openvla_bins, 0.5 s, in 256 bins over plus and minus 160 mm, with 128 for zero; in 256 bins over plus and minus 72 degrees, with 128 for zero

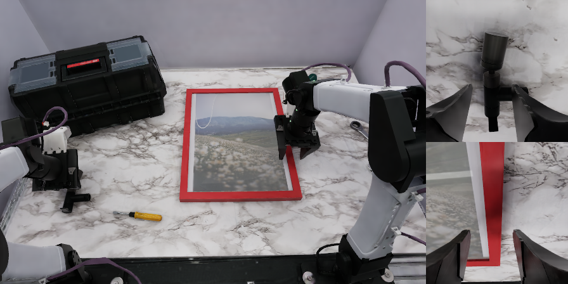R 229 32 798, 1 45 89, 100 -2 0, 52. L -397 113 742, -5 17 98, 99 -8 6, 50. Camera 707, -1 -60 -80

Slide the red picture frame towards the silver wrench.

128 131 132 128 128 128 156 128 135 136 128 127 127 150
